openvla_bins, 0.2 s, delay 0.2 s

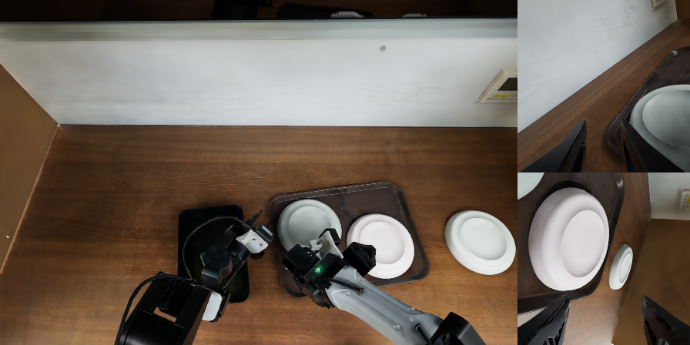R 252 201 801, 70 -22 68, 37 -70 -61, 58. L 12 117 848, 58 -68 45, 74 67 5, 29. Camera 933, -2 -48 -88

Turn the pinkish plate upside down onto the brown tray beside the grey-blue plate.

129 128 128 128 128 128 160 128 128 128 128 128 128 78
